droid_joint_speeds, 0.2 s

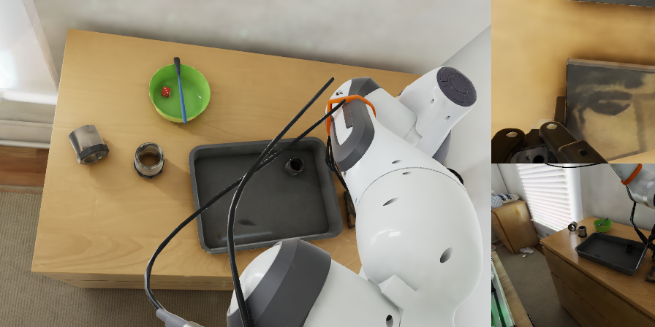R joints -34 57 0 -75 1 134 -43, 611 -409 12, 0 0 -100, -12 99 0, 66. Camera 287 4 850, 32 -20 -93, 4 -97 23

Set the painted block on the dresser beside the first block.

[0.01, 0.03, -0.01, 0.02, -0.01, -0.01, -0.02, 0.04]
